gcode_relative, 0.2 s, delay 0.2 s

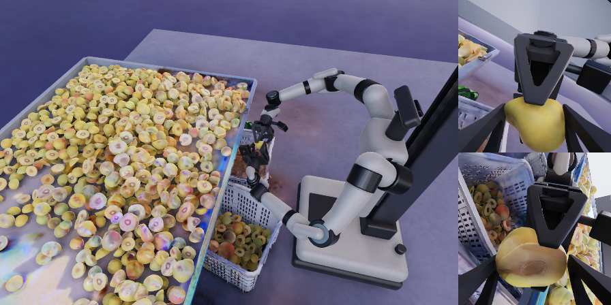R 439 -97 491, 6 91 -41, 40 35 85, 66. L 441 -87 496, -5 -98 21, -87 15 48, 56. Camera 381 799 1399, 15 -66 -74, -97 -22 1

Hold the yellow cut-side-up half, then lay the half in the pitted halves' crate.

T1 G91 G1 X0.1 Y-5.7 Z3.9 A-0.5 B7.5 C-2.4 S76.4
T2 G91 G1 X-0.5 Y-0.4 Z-0.8 A0.0 B0.0 C0.0 S53.7
